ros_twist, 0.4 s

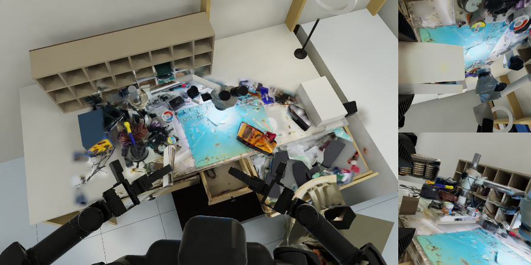R 374 -92 144, 52 85 -13, 24 -29 -93, 80. L 360 156 173, 63 -71 -32, -6 -46 89, 70. Camera 49 40 1222, 41 0 -91, 3 -100 2

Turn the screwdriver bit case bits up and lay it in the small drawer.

right_twist: {linear: {x: -0.029, y: 0.031, z: 0.008}, angular: {x: 0.30, y: 0.02, z: -0.20}}
right_gripper: {position: 0.080}
left_twist: {linear: {x: 0.046, y: -0.105, z: 0.002}, angular: {x: -0.26, y: -0.06, z: -0.07}}
left_gripper: {position: 0.030}
